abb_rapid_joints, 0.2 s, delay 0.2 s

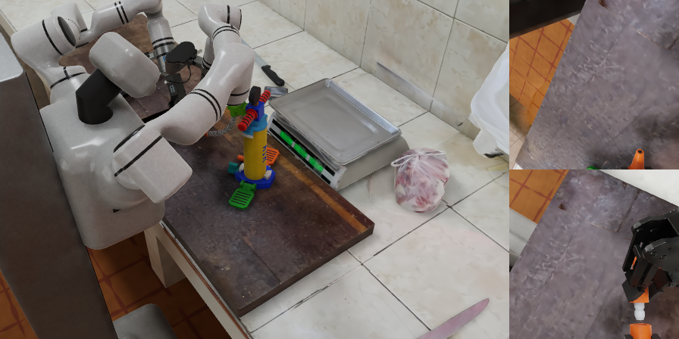R joints 107 107 -123 -38 -86 -91 124, 287 117 154, -13 14 -98, 86 51 -4, 17. L joints -27 -73 95 83 73 96 31, 264 163 150, -13 -67 -73, 75 41 -52, 17. Camera -221 -833 1010, 42 60 -68, 82 -58 0
T_ROB_R: MoveAbsJ [107.3,106.7,-122.8,-38.3,-86.4,-90.5,123.8], vmax, fine, tool0;
T_ROB_R: g_MoveTo 17.5;
T_ROB_L: MoveAbsJ [-27.3,-73.3,94.9,82.6,72.7,95.9,31.0], vmax, fine, tool0;
T_ROB_L: g_MoveTo 16.6;

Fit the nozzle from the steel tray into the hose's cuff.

T_ROB_R: g_MoveTo 4.2;
T_ROB_L: MoveAbsJ [-29.1,-74.2,95.7,82.1,73.4,95.4,29.7], vmax, fine, tool0;
T_ROB_L: g_MoveTo 0.6;
